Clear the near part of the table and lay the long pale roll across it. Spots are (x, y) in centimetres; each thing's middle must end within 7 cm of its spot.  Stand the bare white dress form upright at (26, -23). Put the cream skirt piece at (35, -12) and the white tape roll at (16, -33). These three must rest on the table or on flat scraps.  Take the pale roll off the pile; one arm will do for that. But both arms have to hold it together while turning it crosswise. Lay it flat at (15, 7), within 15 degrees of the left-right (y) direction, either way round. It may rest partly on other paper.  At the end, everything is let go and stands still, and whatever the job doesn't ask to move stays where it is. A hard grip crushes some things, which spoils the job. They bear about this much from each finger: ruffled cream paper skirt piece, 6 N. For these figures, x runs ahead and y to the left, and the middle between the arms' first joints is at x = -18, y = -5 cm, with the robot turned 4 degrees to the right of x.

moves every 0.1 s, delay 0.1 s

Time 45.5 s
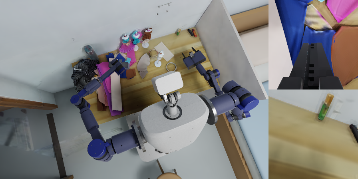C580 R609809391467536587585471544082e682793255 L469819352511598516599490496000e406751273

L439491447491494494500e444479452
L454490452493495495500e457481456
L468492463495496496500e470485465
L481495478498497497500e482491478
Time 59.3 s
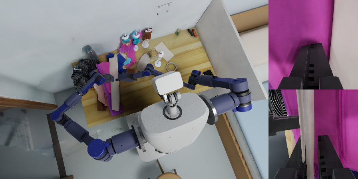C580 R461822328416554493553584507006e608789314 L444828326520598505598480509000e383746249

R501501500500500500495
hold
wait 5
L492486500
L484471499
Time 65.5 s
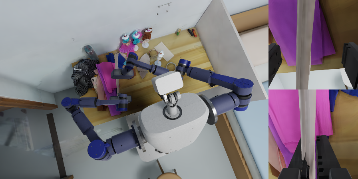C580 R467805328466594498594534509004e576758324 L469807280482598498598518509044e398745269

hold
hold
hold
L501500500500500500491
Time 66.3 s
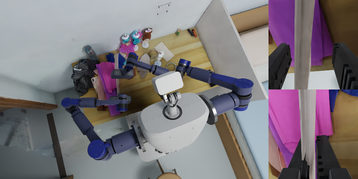C580 R467805328466594498594534509004e576758324 L469807280483598498598518509027e398746269

L500500500500500500485
L500500500500500500488
L500500500500500500491
L500500500500500500494
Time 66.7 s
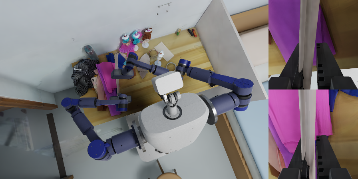C580 R467805328467594498594534510004e576758324 L469807280482598498598518508006e397746269

hold
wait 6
R504500498500505501497 L495500497500506501497
R508500495500511501497 L489500495500511501497
R507500495500510500497 L490500496500509500497
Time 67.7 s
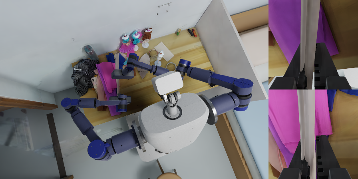C580 R469805327466594500594534504004e577760323 L468807280482598499598518502003e397745268

R507501495500509500497 L490500497500510500497
R509501494500512501497 L488500497500513501497
R507501495500509500497 L490499497500509501497
R506501494500509500497 L490499498500509500498
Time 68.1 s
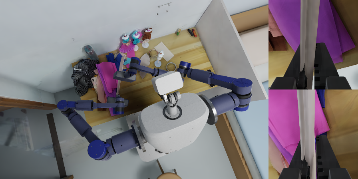C580 R472805325465594505593535488004e580764321 L464807278481598502597519485003e392743264

R508500493500513501497e505506499 L487500499500513500498e488501485
R507501495500509500497e504503501 L490500500500509501497e492504488
R506500495501508500497 L491501500500509501498
R508500492501513500497 L488500501500513500498
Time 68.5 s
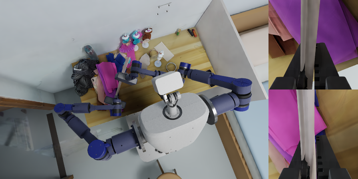C580 R475805323466593511590536473004e581767320 L459807278481598505593519470003e388743259

R506501495500509500497 L490500500500508500498
R506502495500508501497 L490501502500508501498
R509504493500513501497 L488502504500513501498
R506503494500508500497 L492501503500508500498e494503487
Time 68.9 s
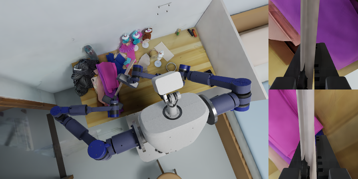C580 R478805320467593517583537458004e582770317 L455807279482598508587520454003e384741255

R505503494500508500497e501502498 L492502504500508501498e495505488
R508505493500513501497e502504496 L490504504499514501498
R505504495500508500497 L492503503499509501498
R505505495500508500497 L493503505500508501498
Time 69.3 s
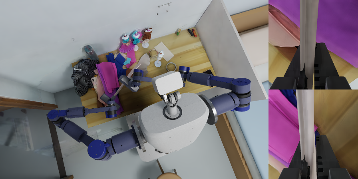C580 R481807318469593521575537445004e583772315 L452808280483598510578520440003e381741249

R508505493500513501497 L491503508500512501498
R506504495499509501497 L493502506499508501498
R505505495499508501497 L494503507500508501498e498503493
R507507493500512501497 L493504509500513501498e496503490
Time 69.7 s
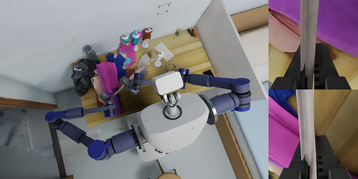C580 R483809316472593525565538434004e584774312 L449809283483598512567520429003e379739247

R505504494500509501497 L495503506499509501498
R505504494500508501497 L495503507499508501498
R507507493500512501497e500503493 L494504511500512501498
R505506495500509500497e499501495 L496503508500509501498
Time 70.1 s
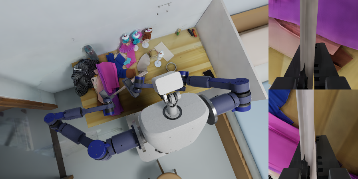C580 R486812313474592529552538424004e584776308 L447811287484598514554521418003e377739245

R504505495500508500497 L497503509500508502498
R506506493500512501497 L497504512500512502498e500502498
R505505494500510501497 L497504509500509501498e499503496
R503508497499503501497e505509484 L499506503499503501498
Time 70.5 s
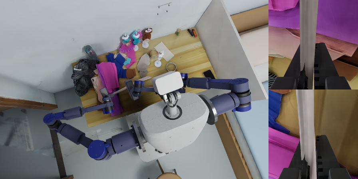C580 R488814311478592533539539416004e584778304 L445812291484597517540522411003e377738244

R501511500499500502497e509512484 L501507501499500502498
R502512498499500501519 L501505499500499501520
R502510496500499500519 L501503498500500500520
R502510496500499500528 L502505494498500498517
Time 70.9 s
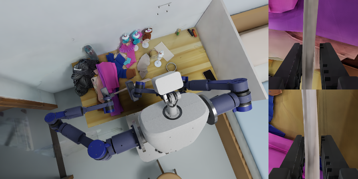C580 R489818310476592532536539415017e587781299 L445815291483597516539522411016e378739245

R502511495500499499518e504507485 L503508491496499497506
R502511495501499499507e504507483 L503509490495500496500
R503510496 L502507492497500497500e498507490
R502508496500499500519 L502507492497499497507e499508490
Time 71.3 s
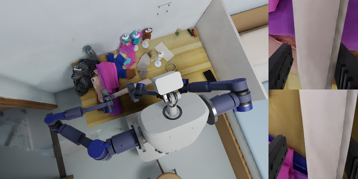C580 R490823308477592532536539415039e589784295 L447818288487599511541515410027e377740243

R502509496500499500519 L504509489496500496507
R502511496500499499507e504505487 L504509489496500496500
R501509497e503504485 L502506492497499497500
R502508495500499500518 L502506492497499497506
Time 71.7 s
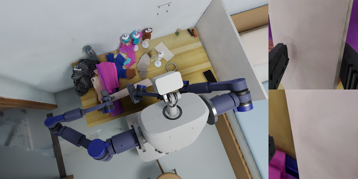C580 R490827306477592532536539415058e590785292 L448821284492600506542508410034e377743239

R502509495500498500518 L503509490496500496506
R502511496500499499508 L504509490495500495500
R501508497 L503507492496499497500
R502502495e503503487 L502507493
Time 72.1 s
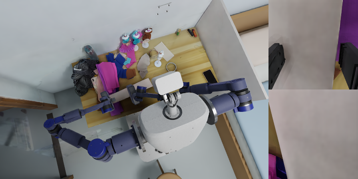C580 R491830305476592532535538415076e591786289 L450824280498600500544501410039e376743236

R504499493e504504484 L503509491
R505500491 L505509490
R503499493 L504507492
R502495496 L502509496
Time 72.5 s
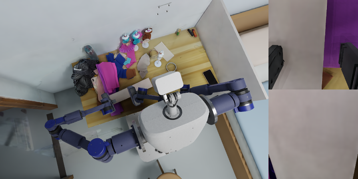C580 R492831302477592532535538415076e593788285 L451828276499600499544500410039e376745234

R501491497 L501512498
R501494498 L500509498
R500495500e500500492 L500503499e501505495
R500494500e499500491
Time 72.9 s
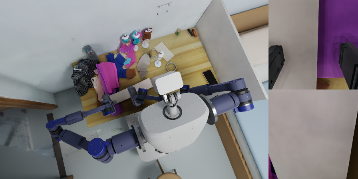C580 R493828301477592532536538415076e592787285 L452831275499600499544500410039e377747234

R508476505 L500478500
R515459511 L500455500
R518454517 L495449511
R520455520 L491450520
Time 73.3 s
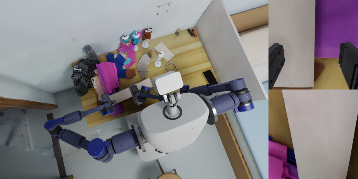C580 R497815304477592532536538415076e592787284 L451820276499600498545499411039e376744235

R512474512 L494471514
R502495503 L498493504
hold
hold
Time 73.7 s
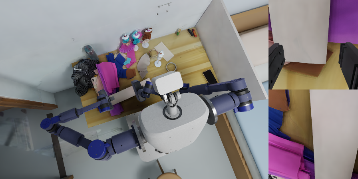C580 R500806308477592532535539415076e590786287 L450809280499600499545500411039e374738237

hold
hold
hold
hold
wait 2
